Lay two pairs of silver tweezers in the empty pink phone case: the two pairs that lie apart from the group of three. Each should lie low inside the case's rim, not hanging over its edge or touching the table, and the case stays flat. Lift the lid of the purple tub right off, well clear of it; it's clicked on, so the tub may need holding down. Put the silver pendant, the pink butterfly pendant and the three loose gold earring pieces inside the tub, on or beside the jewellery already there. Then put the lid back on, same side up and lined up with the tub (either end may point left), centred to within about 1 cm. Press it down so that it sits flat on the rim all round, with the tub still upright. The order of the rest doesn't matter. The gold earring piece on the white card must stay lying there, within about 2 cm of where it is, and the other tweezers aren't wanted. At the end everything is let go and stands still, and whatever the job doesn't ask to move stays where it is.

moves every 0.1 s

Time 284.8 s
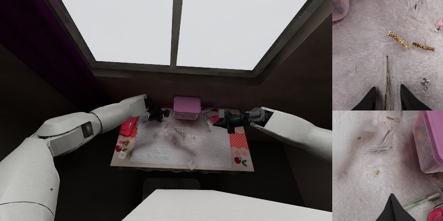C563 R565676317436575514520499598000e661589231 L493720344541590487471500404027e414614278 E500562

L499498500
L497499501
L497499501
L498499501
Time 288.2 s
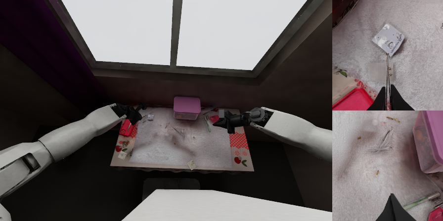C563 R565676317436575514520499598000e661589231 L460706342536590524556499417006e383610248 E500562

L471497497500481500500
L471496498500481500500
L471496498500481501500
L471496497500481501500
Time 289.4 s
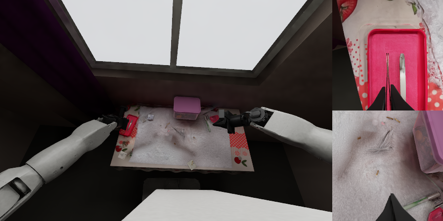C563 R565676317436575514520499598000e661589231 L434714337514591539595499468006e381616230 E500562

L497505508
L497503508e501498508
L499501508e500497508
L497498510
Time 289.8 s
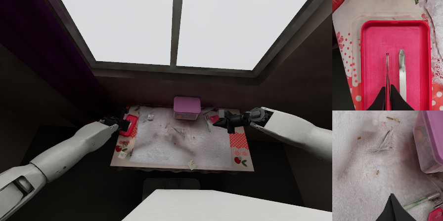C563 R565676317436575514520499598000e661589231 L434718336514591539595498468006e382616231 E500562

L496498512
L497500510
L499498509
L501495508
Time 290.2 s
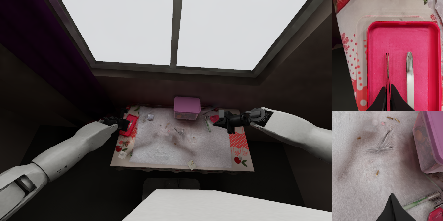C563 R565676317436575514520499598000e661589231 L433720337514591539595499469006e382617231 E500562

L500493509
L499493509
L499493509
L498493509
L499495506
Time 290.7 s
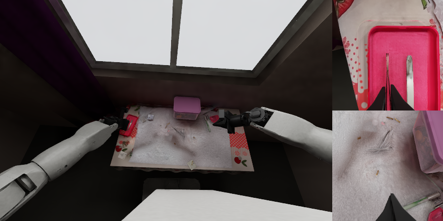C563 R565676317436575514520499598000e661589231 L433719338514591540595499469006e383617232 E500562

L499497504
L500498502
L500498501
hold
hold
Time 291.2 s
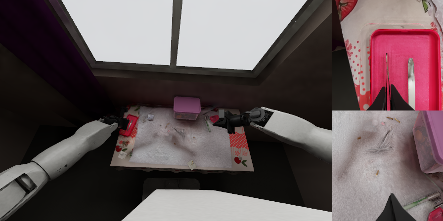C563 R565676317436575514520499598000e661589231 L433719339514591540595499469006e383617232 E500562

L500499500500500501514
L500499500500500501514
L500499500500500500509
hold
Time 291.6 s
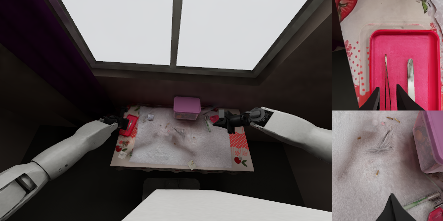C563 R565676317436575514520499598000e661589231 L433719339514591540595499469018e383617232 E500562

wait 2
R500501504 L502484499
R499503507500501501500 L505469499
R499504510 L506461499
R496504511500500502500 L509472498505503506500
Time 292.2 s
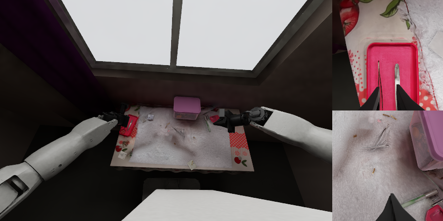C563 R566678319436575515521499598000e660590232 L435706341513590543595501469018e380614231 E500562

R495505513501500503500 L519484496509506511500
R496506514 L534494490510508512500
R497505514500501502500 L544497489510508510500
R496502509 L530498494506505506500
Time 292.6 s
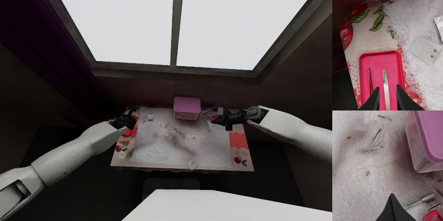C563 R566681323434574515522500597000e658593234 L447703338503584554590521461018e382616230 E500562

R496501510 L527497496506505506500
R497503512501500502500 L527495497510506511500
R498502511 L522496497507505507500
R497502510 L533497495506505505500
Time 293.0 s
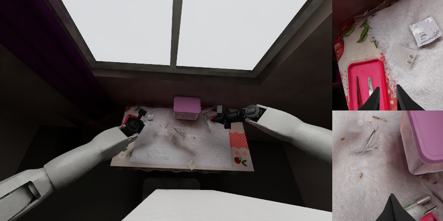C563 R566683327433572516523500597000e656596236 L456703336498578563584536459018e386621230 E500562

R497503512501501502500 L532493498509506510500
R496501510 L523495498507505507500
R497503509 L531496496506505505500
R497504511500500501500 L530493498510506510500
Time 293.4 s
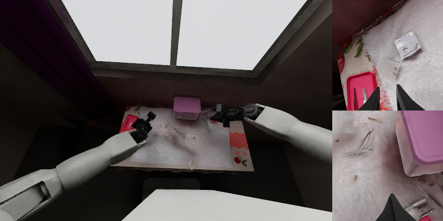C563 R566685330432571517524499597000e654597238 L465701335494569573575551458018e391625231 E500562

R497503509 L522495499507504507500
R495501510501500502500 L529497496505505506500
R497503512 L531493498509506510500
R497502510 L522495499507504507500
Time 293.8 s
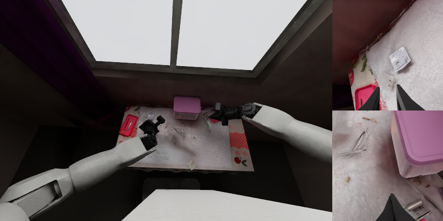C563 R565687334431570518525499597000e652600240 L476699334492559580565564459018e397629232 E500562

R496502510500500502500 L528497497506505506500e520514496
R496503512 L531494498510506511500e524517494
R497502511501501502500 L522499495506504507500
R496501510e492508502 L530504489504505505500
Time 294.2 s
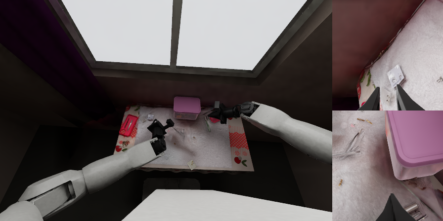C563 R565688338430569519525499597000e649602242 L487697333492549587555575463018e405634232 E500562

R497503511 L531497493509506510500
R497504508500500501500 L520496499507504508500e520513491
R495507504499500502500 L528495499506505507500e524515489
R496507508 L531495495509505510500
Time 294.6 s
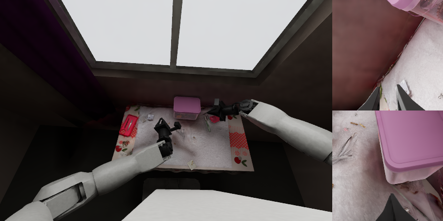C563 R565689342429567520526499596000e647605243 L496694333492535593541587471018e412639230 E500562

R497505507 L525505489504504507500
R496503508501500502500 L527500494506505507500e521510492
R496504510 L529492499511506510500e525511492
R497504508 L521499496506503507500
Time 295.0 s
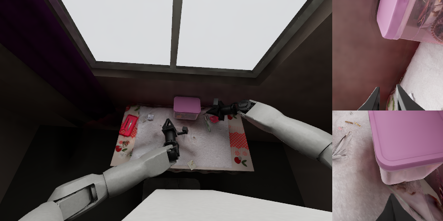C563 R565693345428566521527499596000e644607245 L506692332495522597528594480018e420643229 E500562

R495504508500500502500 L529503490504504506500
R495505510 L532497493508506510500
R496504508 L521497499506505508500e519507490
R494504507 L524492502508505508500e523508488
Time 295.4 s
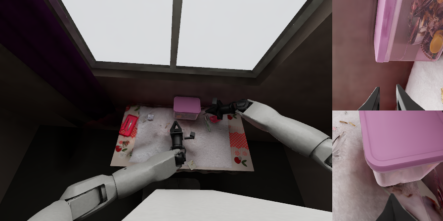C563 R564695348427565521527500596000e641609247 L516691330500512599515598488018e427645229 E500562

R493506507501500501500 L530494496510505510500
R491510507 L539506493508507511500
R489510503 L536499504508506509500
R492507501 L520491513507503506500e522504498
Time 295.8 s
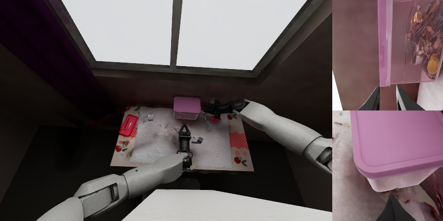C563 R561698350426564522528499596000e638612249 L529692329508501600501600499018e436647230 E500562

R494505500 L511492519504500502500e522505492
R496504500 L510505510
R496504500 L513514502496501500500
R495503499 L511504507
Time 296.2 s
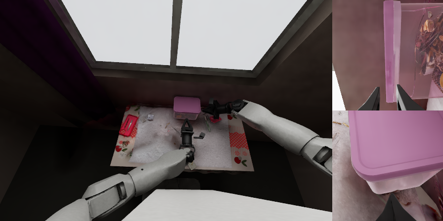C563 R561699350427564522528499596000e637613250 L532692333508500600500600500018e442649229 E500562

R496502500 L507500510e517503491
R497502500 L504499510e518504487
R497502499 L506502502
R497502499 L510509495
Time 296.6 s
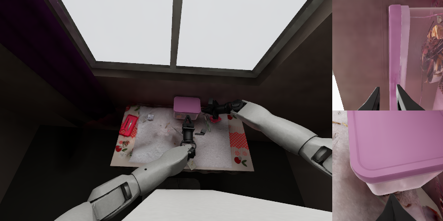C563 R560700351426564522528499596000e637613250 L535691338508499600500600501018e448650228 E500562

R497502499 L506505502
R497502500 L504501506e514501493
R497502499 L502500505e512501492
R498501499 L502500498
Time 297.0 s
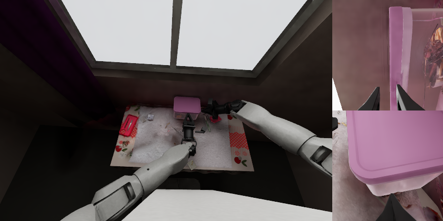C563 R559700351426564522528499596000e636613250 L536691341508498600500600502018e451650226 E500562

L504505493
L501503496
hold
hold
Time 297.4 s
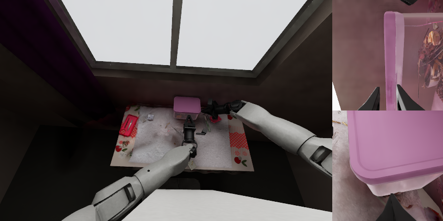C563 R559701350426564522528499596000e636613250 L537692339508499600500600501018e451650226 E500562

hold
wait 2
R497499500 L500500504500500500511
R495500499 L500500508500500500512
R494500499 L501498511500500500507
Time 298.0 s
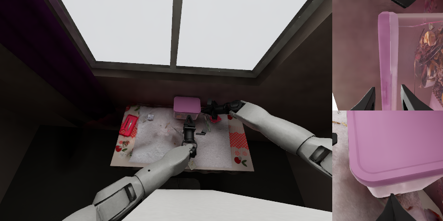C563 R558701351426564522528499596000e636614251 L537693340508500600500600500028e452650226 E500562

R496499499 L501496508e510500495
R497499499 L501496509e512501493
R497500499 L503498505
R496501498 L505503501
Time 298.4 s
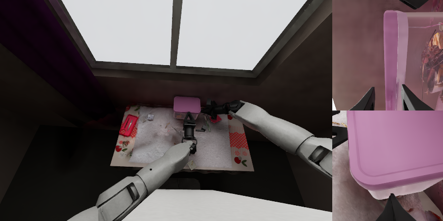C563 R558701351427564522528498596000e635614251 L537692344508500600500600500029e455651225 E500562

R495500498 L502500505
R496500498 L500499505e509500495
R498500498 L500498504e508500494
R499500499 L502497500
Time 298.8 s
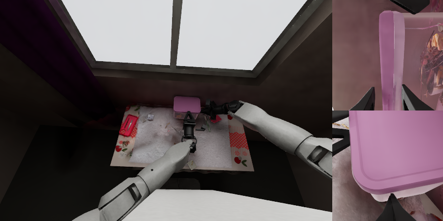C563 R557701351427564522528498596000e635614251 L537693345508500600500600500029e458651224 E500562

L502498499
R499499499 L500498501
L500498501
L500498500
L500498500
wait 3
R500499500 L500499502500500500471
